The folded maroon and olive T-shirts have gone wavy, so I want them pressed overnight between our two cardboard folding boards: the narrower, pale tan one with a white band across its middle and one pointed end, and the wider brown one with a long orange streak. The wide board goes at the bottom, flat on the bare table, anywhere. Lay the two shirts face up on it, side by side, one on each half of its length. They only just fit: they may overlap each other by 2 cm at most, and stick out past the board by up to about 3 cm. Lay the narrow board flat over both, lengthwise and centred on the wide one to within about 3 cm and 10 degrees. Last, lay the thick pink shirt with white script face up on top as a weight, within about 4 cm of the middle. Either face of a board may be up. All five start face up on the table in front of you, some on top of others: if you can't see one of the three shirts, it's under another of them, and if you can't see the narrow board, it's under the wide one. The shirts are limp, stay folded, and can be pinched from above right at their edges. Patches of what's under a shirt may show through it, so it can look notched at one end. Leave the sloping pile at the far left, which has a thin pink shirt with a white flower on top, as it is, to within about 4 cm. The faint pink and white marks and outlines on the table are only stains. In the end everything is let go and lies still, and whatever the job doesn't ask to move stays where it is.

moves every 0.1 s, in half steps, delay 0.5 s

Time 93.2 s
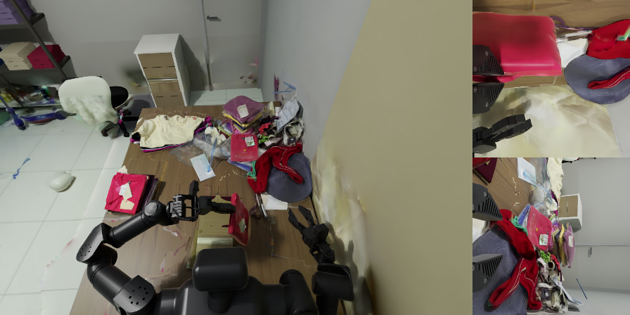C551 R563743369469524592595502532045e564763236 L491734363581557514558419495009e366717309

L397558511502498528491
L405576508501498527491
L412586507501498527491
L427600505499498526491
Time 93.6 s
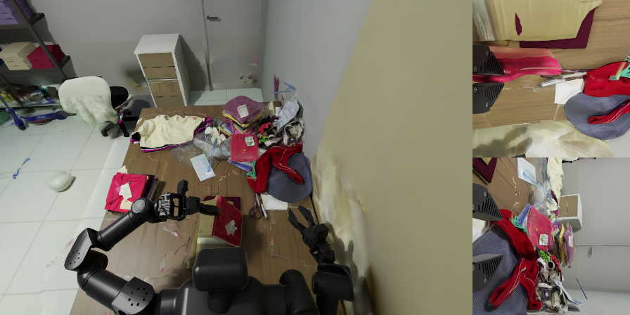C551 R563743369469524592595502532045e564763236 L471741364567573514574433494009e361713303

L437604503498498523491
L454604498498498519491
L467600495498500514491
L483582494497500507491
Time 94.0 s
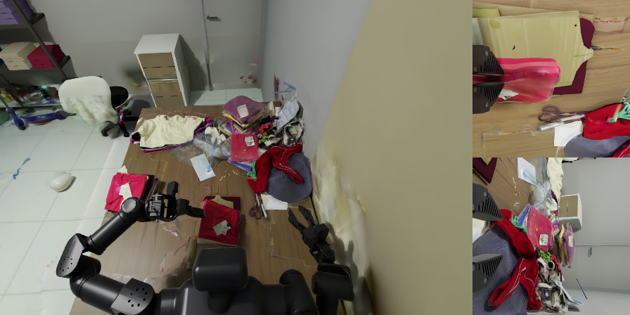C551 R563743369469524592595502532045e564763236 L452753366552584517586449493009e359712297

L491566496
L495538496497498501517
L495518496497498501517
L497506496499500502515
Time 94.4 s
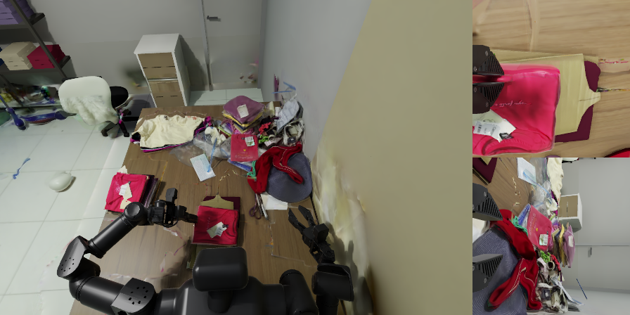C551 R563743369469524592595502532045e564763236 L441773367538591518593463493009e358714296

L495504496499500502507
L495504496
L496504498
L496504498
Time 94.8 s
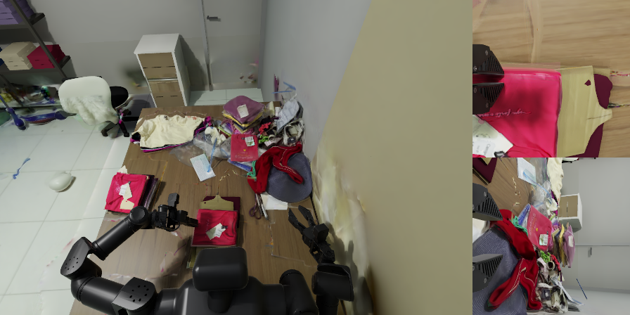C551 R563743369469524592595502532045e564763236 L440783367536592517593464494015e358717295

hold
hold
hold
hold
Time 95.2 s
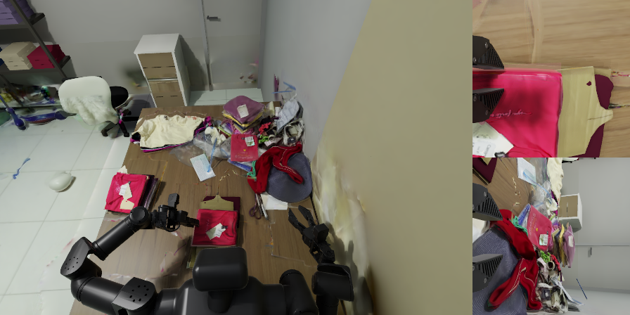C551 R563743369469524592595502532045e564763236 L440783367536592517593465494025e358716295

hold
L500478500
L500456500
L489442504
L480440504
L463442504
L450444507
L443446508
L443446508
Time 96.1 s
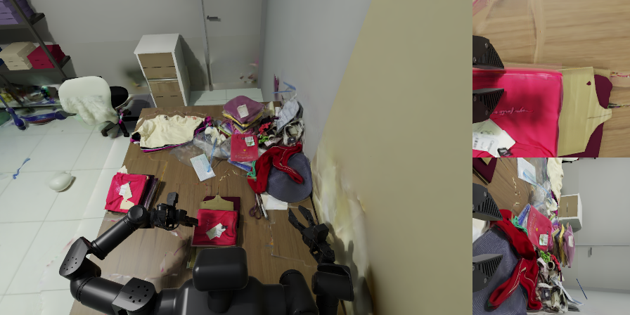C551 R563743369469524592595502532045e564763236 L439779366536592516593465495025e358715295

L465466508
L488486507
hold
hold
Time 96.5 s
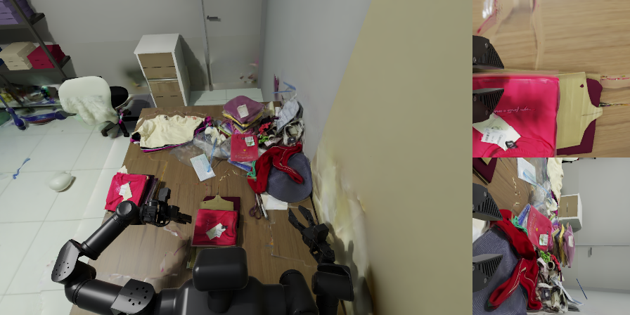C551 R563743369469524592595502532045e564763236 L431768366536592516593465494025e356711292

hold
hold
hold
hold
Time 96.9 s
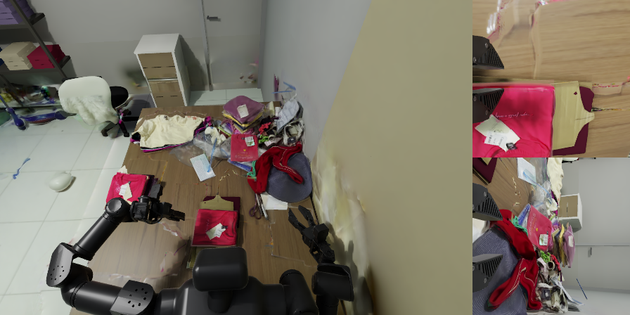C551 R563743369469524592595502532045e564763236 L425763367536592517593465494025e355709290

hold
hold
hold
hold
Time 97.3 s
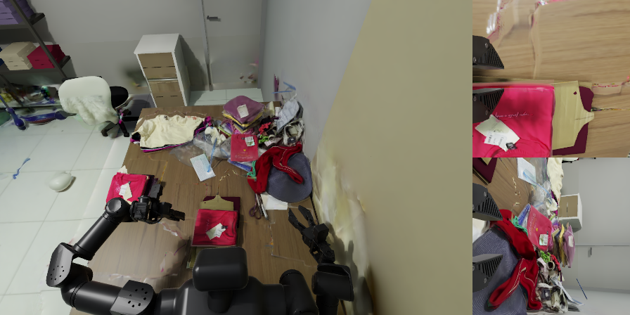C551 R563743369469524592595502532045e564763236 L425763367536592517593465494025e355709290

hold
hold
hold
hold
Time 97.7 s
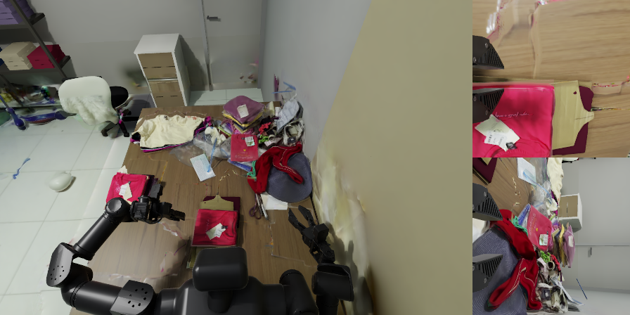C551 R563743369469524592595502532045e564763236 L426763367536592517593465494025e355709290

done
